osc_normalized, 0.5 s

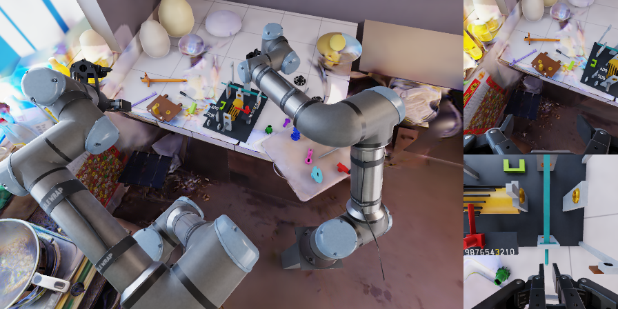R 703 -157 154, 1 0 -100, 89 -46 1, 15. L 394 388 437, 49 2 -87, -3 -100 -4, 88. Camera -122 18 1068, 47 0 -89, -4 -100 -2

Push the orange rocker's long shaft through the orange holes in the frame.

[0.000, -0.001, -0.009, 0.000, -0.001, 0.000, 0.64, 0.775, 0.114, -0.448, 0.216, 0.115, -0.521, -1.00]
